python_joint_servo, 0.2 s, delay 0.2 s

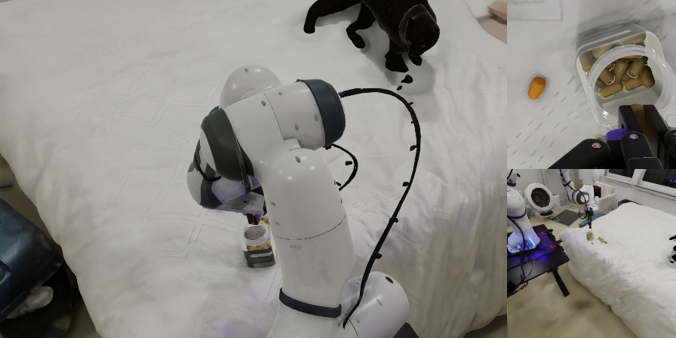R joints 12 26 -20 -129 -6 155 40, 538 -108 142, 1 -19 -98, 66 74 -14, 9. Camera -607 420 1454, 67 -31 -68, -42 -91 0
arm.servo_j([0.213, 0.446, -0.355, -2.256, -0.103, 2.702, 0.692])
arm.gripper.move(0.009)

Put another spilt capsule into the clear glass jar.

arm.servo_j([0.198, 0.533, -0.333, -2.259, -0.079, 2.789, 0.695])
arm.gripper.move(0.002)
